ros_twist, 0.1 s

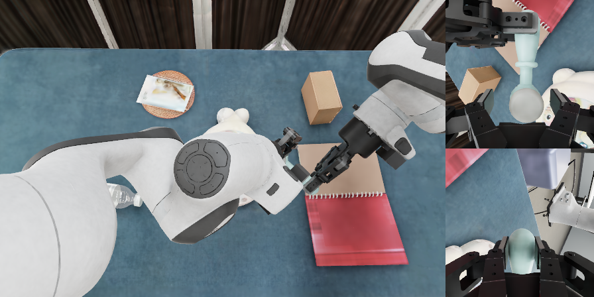R 417 -195 162, -58 61 -54, -51 24 83, 28. L 460 -124 191, 36 -44 -82, -58 58 -57, 65. Camera 228 -3 815, 37 0 -93, 4 -100 2

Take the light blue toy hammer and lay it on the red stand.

right_twist: {linear: {x: -0.022, y: -0.026, z: 0.000}, angular: {x: -0.05, y: -0.14, z: 0.07}}
right_gripper: {position: 0.000}
left_twist: {linear: {x: -0.030, y: 0.030, z: 0.061}, angular: {x: 0.00, y: 0.00, z: 0.00}}
left_gripper: {position: 0.065}
